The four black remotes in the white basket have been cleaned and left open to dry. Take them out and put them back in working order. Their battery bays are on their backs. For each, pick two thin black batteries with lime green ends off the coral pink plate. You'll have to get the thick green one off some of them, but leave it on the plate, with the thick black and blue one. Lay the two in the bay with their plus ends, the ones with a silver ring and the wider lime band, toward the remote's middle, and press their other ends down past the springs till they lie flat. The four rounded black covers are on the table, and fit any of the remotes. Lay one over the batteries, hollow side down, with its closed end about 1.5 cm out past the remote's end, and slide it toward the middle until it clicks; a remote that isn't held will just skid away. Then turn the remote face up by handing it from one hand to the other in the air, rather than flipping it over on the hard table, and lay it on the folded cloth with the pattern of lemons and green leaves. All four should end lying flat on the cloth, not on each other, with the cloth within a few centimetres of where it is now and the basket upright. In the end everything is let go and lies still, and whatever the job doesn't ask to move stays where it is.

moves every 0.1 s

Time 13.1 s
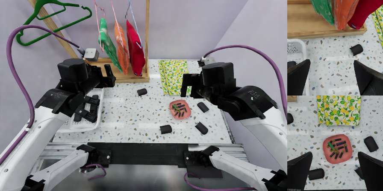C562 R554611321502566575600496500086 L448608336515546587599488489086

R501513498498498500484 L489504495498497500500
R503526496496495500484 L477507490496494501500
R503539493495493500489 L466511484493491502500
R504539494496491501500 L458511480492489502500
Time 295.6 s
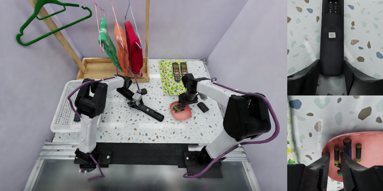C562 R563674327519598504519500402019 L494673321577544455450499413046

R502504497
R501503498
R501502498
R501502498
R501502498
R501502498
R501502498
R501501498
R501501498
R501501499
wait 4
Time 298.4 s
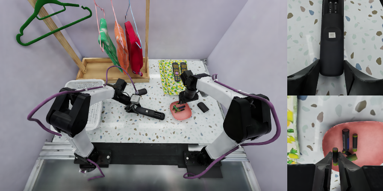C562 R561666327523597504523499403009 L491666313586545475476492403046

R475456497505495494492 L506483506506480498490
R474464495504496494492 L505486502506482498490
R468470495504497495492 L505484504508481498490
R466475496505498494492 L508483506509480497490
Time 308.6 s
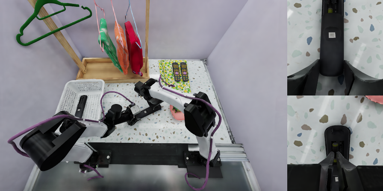C562 R517669321543589518544498410004 L489673306580545540546497411046

R510493505504498499500
R509492506504498498500
R510492506503498498500
R510492505503498498500
R510492505503498498500
R510492505503498498500
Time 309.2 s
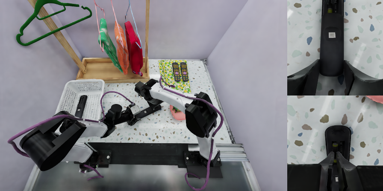C562 R517669321542589519544499410004 L489673306580545540546497411046

R511492505503498498500
R510492505503498498500
R509492505502499498500
R505493503
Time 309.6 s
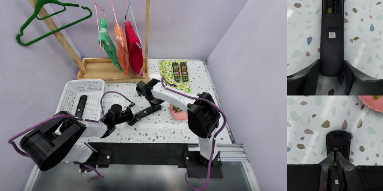C562 R519668323543588522545501411004 L489673306580545540546497411046

R501496500
R500498498
R499499498
R499500498
R499500498
R499500498
R499500498
R499500498
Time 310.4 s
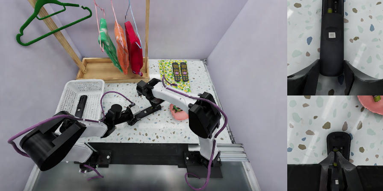C562 R520667323543587523545501411004 L489673306580545540546497411046

R499500498
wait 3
R499500500501500501500
R499500501502500502500
hold
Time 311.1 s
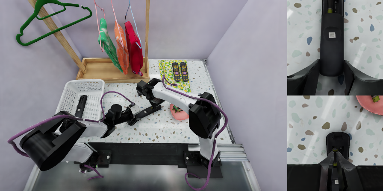C562 R520667323543587523545501411004 L489673306580545540546497411046

hold
R499502501
R499504501
R500503500
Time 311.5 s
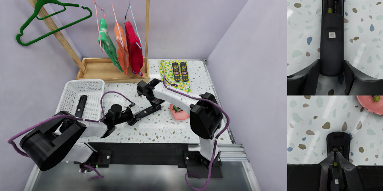C562 R520667323542588524545502411004 L489673306580545540546497411046

hold
hold
hold
hold
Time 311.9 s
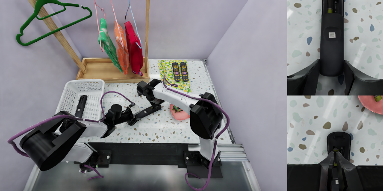C562 R520667323542588524545503411004 L489673306580545540546497411046

R501502499
R501505499499500499500
R501506499
R501507499498500498500
R501511498497500498500
R502514497496500497500
R501523493493500498500
R501532488491501498500
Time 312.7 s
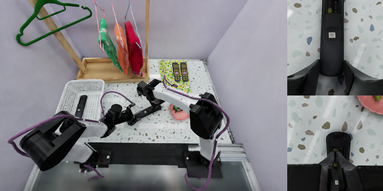C562 R520668323542588523545502411004 L489673306580545540546497411046

R500540484488501498500
R501546481487501497500
R501544482487501497500
R502543483488501497500
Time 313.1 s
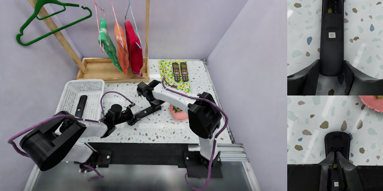C562 R519670322542588522545501411004 L489673306580545540546497411046

R503540484488501497500
R503539484488501497500
R502539484488501497500
R502539483488501497500
R503519493494500497500
R504500502500499496500
R502489500500499496523
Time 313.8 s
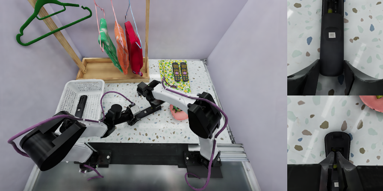C562 R520670322542588522545501411007 L489673306580545540546497411046

R500479497499500497523
R500480499500500498517
R500484501
R501490500
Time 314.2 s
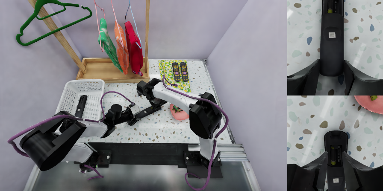C562 R520667322543588521545499411026 L489673306580545540546497411046

R501493500
R500493501
R499494502
R498495503
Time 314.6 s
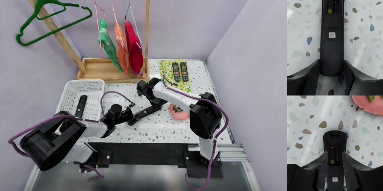C562 R520666322543588520545498411026 L489673306580545540546497411046

R499498502
hold
hold
hold
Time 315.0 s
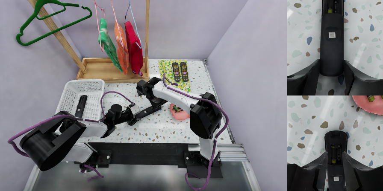C562 R520665322543588521545499411026 L489673306580545540546497411046

hold
R505493500
R511485500500501502500
R526483499500501505500
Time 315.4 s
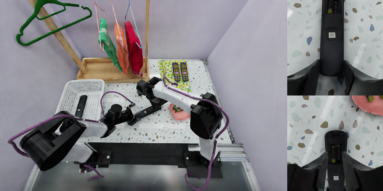C562 R520663322543588522545501411026 L489673306580545540546497411046

R539484499500502508500
R548492498499502508500
R547500501498502510492
R541508501498501511492
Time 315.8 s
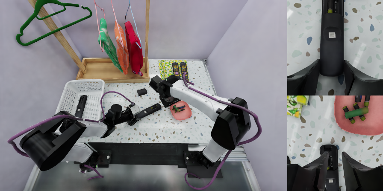C562 R536657321539589522540506408022 L489673306580545540546497411046

R537511499498499512494
R536510501498499513500
R536509502499498513500
R535510503499498513500
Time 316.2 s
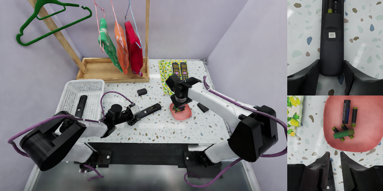C562 R550657320533592521535509407019 L489673306580545540546497411046

R531512501499497512500
R525512501499496512500
R518512501500496511500
R514512501500496510500
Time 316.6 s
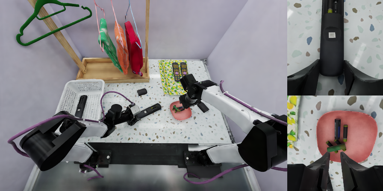C562 R561659319527594520532511406019 L489673306580545540546497411046

R510511502500496508500
R505510502500495507500
R503511501500496506500
R502512500499496506500
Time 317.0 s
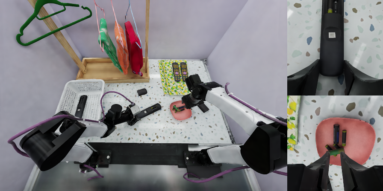C562 R564659319523595521532513406019 L489673306580545540546497411046

R504513500499497506500
R505513501500498506500
R505514500500498506500
R504512500500498506500
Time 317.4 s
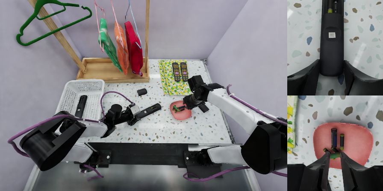C562 R566661319522595520532513406019 L489673306580545540546497411046

R501510501500497506500
R499508502500497505500
R498508501500497505500
R497508500500497504500
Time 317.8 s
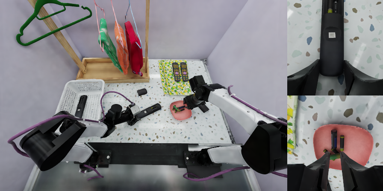C562 R567662319521596521532513406019 L489673306580545540546497411046

R498508500500497504500
R498508500500497504500
R498507500500498504500
R498503501500499503500
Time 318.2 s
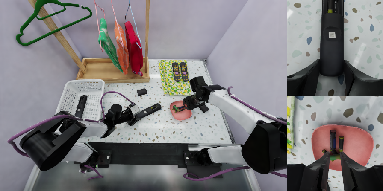C562 R567663319518596521533514407019 L489673306580545540546497411046

R498501502
hold
hold
hold
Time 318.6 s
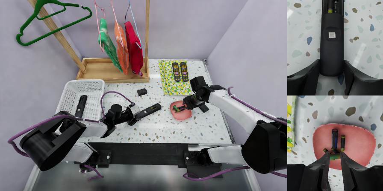C562 R566663319516596521533515407019 L489673306580545540546497411046

hold
R502507499497500499500
R504513499495500498500
R504513498495500498500
R503515498495500498500
R502512498496500498500
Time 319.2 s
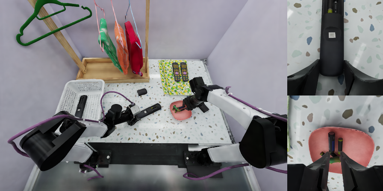C562 R567666319517597518533511406019 L489673306580545540546497411046

R501511498496500498500
R502513497495500498500
R502513497495500498500
R502511497496500498500
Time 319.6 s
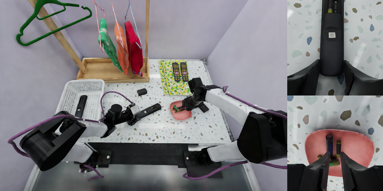C562 R567669318517598514533508406019 L489673306580545540546497411046

R502510497496500498500
R502509497496500498500
R502508497496500498500
R502507498497500499500
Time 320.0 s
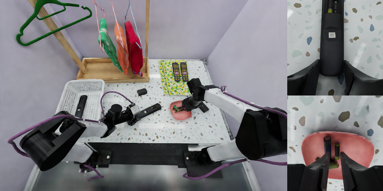C562 R567671318518598512533505406019 L489673306580545540546497411046

R501504498
R501503499
R501503499
R501503499
R501503499
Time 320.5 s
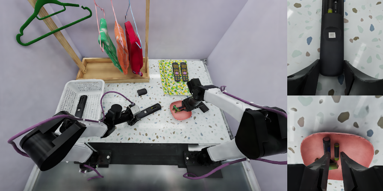C562 R567672317518598511533504406019 L489673306580545540546497411046

R501502499
hold
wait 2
R501502500499500499500
R501505499498500499500
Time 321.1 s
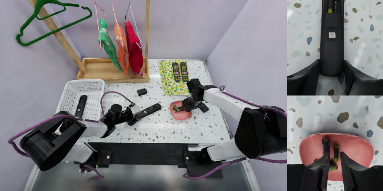C562 R567672317518598510534503406019 L489673306580545540546497411046

R501505499
R501505500498500499500
R501505500498500499500
R501505499
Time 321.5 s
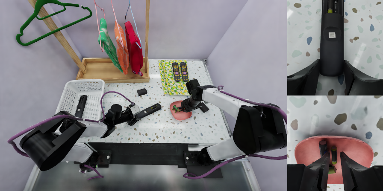C562 R567675316518598507534500406019 L489673306580545540546497411046

R501505500498500499500
R501502501
hold
hold
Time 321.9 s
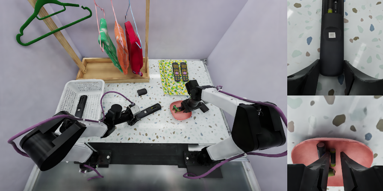C562 R567676316518598505534499406019 L489673306580545540546497411046

R500499502
R500499502
R500499502
R500499502
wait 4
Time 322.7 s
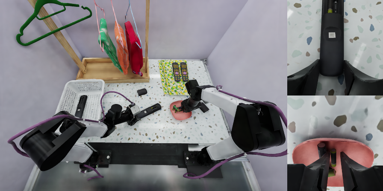C562 R567676316519598505534499406019 L489673306580545540546497411046

R500499500500500500481
R500499500500500500481
R500499499500500500490
R500500499500500500492
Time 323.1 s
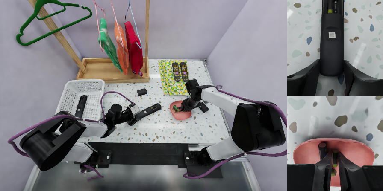C562 R567675317519598506534499406009 L489673306580545540546497411046

R500500499500500500492
R500500499500500500492
R500488499
R500476499
R490461500501499498492
R480449501504498496492
R467457499505498494492
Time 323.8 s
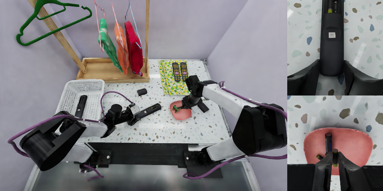C562 R564666319521597508536500407009 L489673306580545540546497411046

R458472495504498494492
R459488492502500493492
R461496494502502493492
R461501498503503492492
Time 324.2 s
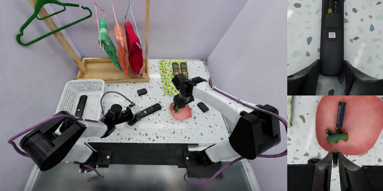C562 R550661318525596514542502409009 L489673306580545540546497411046

R460502499503503492492
R459502500504503492492
R460501501504503492492
R462501500505502492492
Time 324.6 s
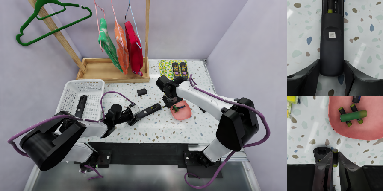C562 R535661320531593518544502410009 L489673306580545540546497411046

R466502499504502492492
R473502498504502492492
R479502498503503493492
R485502498502503494492
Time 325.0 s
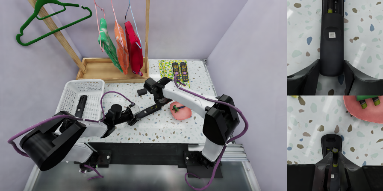C562 R524662321535591522545504411009 L489673306580545540546497411046

R489501497502503495492
R493500497501502495492
R496503496501501496492
R497505496501501496492
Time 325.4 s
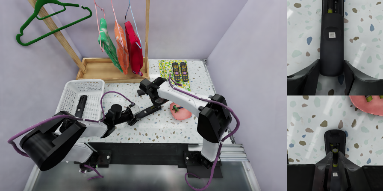C562 R521662321538590523545504411009 L489673306580545540546497411046

R497507496501501496492
R496509497501501496492
R494509497501500496492
R495506498501501497492
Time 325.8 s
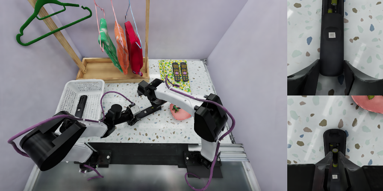C562 R520665321540589523545503411009 L489673306580545540546497411046

R497503498
R499501498
R500500498
R500500498
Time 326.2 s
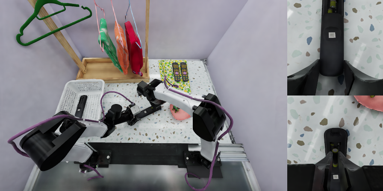C562 R519665321540589523545503411009 L489673306580545540546497411046

R500500497
R501500497
R501501497
R502501498
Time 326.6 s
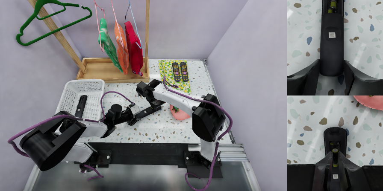C562 R519665320541588523544503410009 L489673306580545540546497411046

hold
hold
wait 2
R501501499502499495491
R501502499504500490492
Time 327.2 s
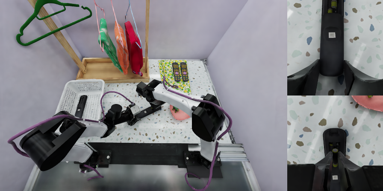C562 R519666320543587524544503410009 L489673306580545540546497411046

R500502499503500491491
R500500500503500494492
R503497501502501498491
R503496502
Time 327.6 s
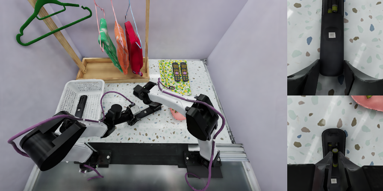C562 R519667320549584526545501411009 L489673306580545540546497411046

R502496501
R502496501
R502497501
R502497501
R501497501
R501497500
R501497500
R501497500
R501497500
R500497500
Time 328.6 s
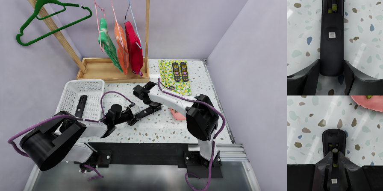C562 R519666320549583526545502411009 L489673306580545540546497411046

R500498500
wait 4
R502505499499500498491
R503508499498500497492
R504511499497500497491
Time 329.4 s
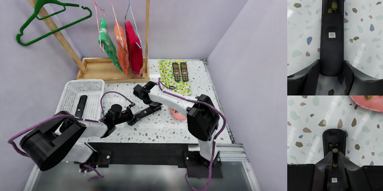C562 R519666320548583526545502411009 L489673306580545540546497411046

R504514498497500496491
R503516498496500496491
R503519497496500495491
R499519496496500497492
R494518494496500499491
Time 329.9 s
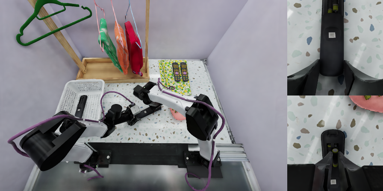C562 R520667320550583525545501411009 L489673306580545540546497411046

R489516494496500501491
R486515494496500502491
R487515494496500502492
R487515494496500502491
